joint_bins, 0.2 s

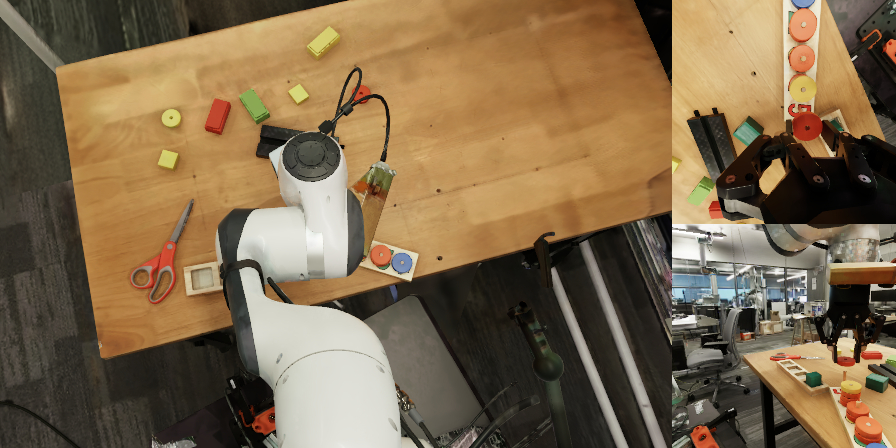R joints -21 -20 2 -154 2 135 -67, 372 -127 96, 1 0 -100, -72 70 -1, 37. Camera 119 -40 1118, 23 -11 -97, -44 -90 0

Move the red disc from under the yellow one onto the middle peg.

119 115 119 108 124 143 114 2
